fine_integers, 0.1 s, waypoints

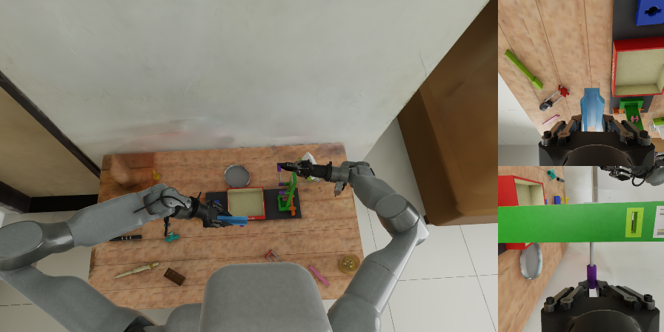R 588 -163 176, 24 97 -8, 1 9 100, 13. L 372 30 186, -4 -67 -74, 100 -5 -1, 30. Camera 48 -18 1272, 44 -2 -90, -4 -100 0
58750,-16259,17553,2522,21786,19974,1324,37243,3040,18615,18417,17623,-7129,2973

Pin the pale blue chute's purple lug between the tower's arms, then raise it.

58759,-16263,17555,2544,21810,19968,0,38126,2035,19204,18415,17590,-7109,0
